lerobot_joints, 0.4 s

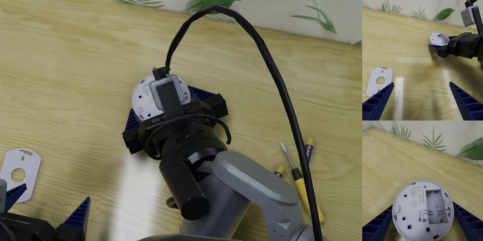R joints -35 -12 56 -79 11 41 -40, 458 78 28, 71 40 -57, 49 -87 0, 103. L joints 42 27 -8 -141 25 32 83, 263 207 117, 78 -26 -57, -13 -96 24, 103. Camera 123 10 885, 33 4 -94, 11 -99 0
{"right_j1.pos": -35.0, "right_j2.pos": -12.0, "right_j3.pos": 55.5, "right_j4.pos": -78.8, "right_j5.pos": 11.2, "right_j6.pos": 40.7, "right_j7.pos": -40.1, "right_grip.pos": 99, "left_j1.pos": 42.4, "left_j2.pos": 27.1, "left_j3.pos": -8.1, "left_j4.pos": -140.5, "left_j5.pos": 25.4, "left_j6.pos": 31.5, "left_j7.pos": 82.6, "left_grip.pos": 100}

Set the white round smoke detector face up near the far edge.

{"right_j1.pos": -35.1, "right_j2.pos": -11.4, "right_j3.pos": 55.5, "right_j4.pos": -77.0, "right_j5.pos": 11.9, "right_j6.pos": 39.6, "right_j7.pos": -39.7, "right_grip.pos": 54, "left_j1.pos": 42.4, "left_j2.pos": 27.1, "left_j3.pos": -8.0, "left_j4.pos": -140.5, "left_j5.pos": 25.4, "left_j6.pos": 31.5, "left_j7.pos": 82.6, "left_grip.pos": 100}
